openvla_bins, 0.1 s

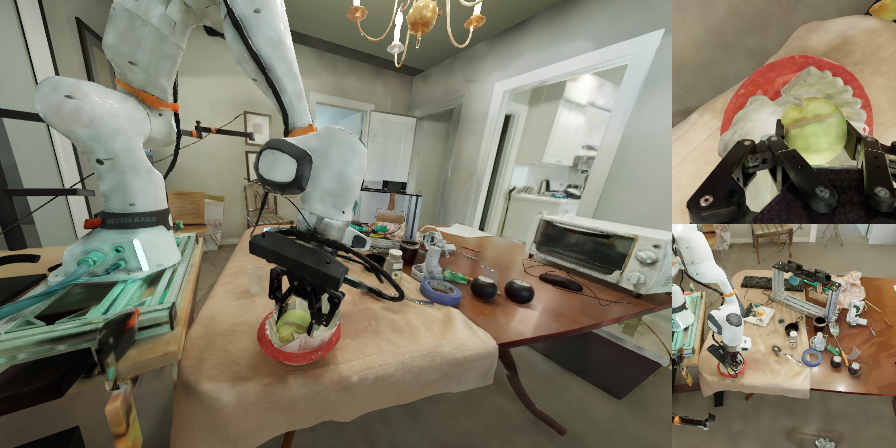R -75 188 385, -27 95 17, -91 -31 29, 59. Camera 323, 6 -97 -24

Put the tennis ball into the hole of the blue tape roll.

141 115 131 127 129 127 55
